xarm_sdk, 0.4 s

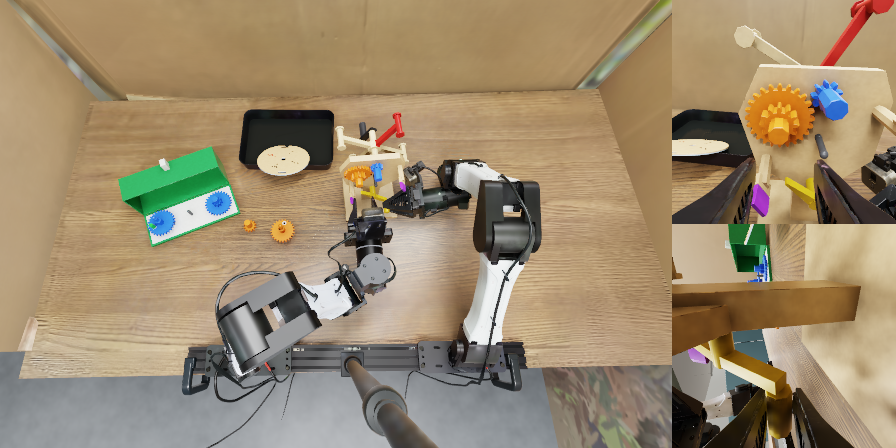R 367 -95 64, -7 97 -23, 1 -23 -97, 15. L 327 -24 182, 100 7 0, 7 -100 3, 36. Camera 33 34 893, 33 1 -94, -1 -100 -1
right.set_servo_cartesian([367.3, -94.6, 63.9, -103.1, 0.1, 4.0])
right.set_gripper_position(139)
left.set_servo_cartesian([326.9, -24.1, 182.2, 85.1, -88.4, 98.8])
left.set_gripper_position(345)

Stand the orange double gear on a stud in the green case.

right.set_servo_cartesian([367.2, -94.9, 63.7, -103.1, 0.1, 4.0])
right.set_gripper_position(0)
left.set_servo_cartesian([324.9, -19.8, 184.4, 79.3, -88.7, 104.7])
left.set_gripper_position(356)
